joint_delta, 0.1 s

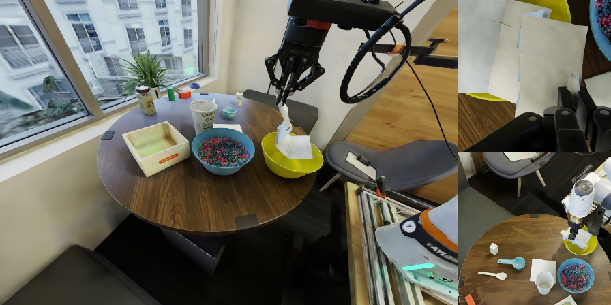R joints -1 -9 7 -114 2 107 71, 519 58 192, 2 3 -100, 92 39 3, 9. Camera 456 440 324, 33 -67 -67, -85 -52 10

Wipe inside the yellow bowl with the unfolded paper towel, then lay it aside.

R528594539597473483575491
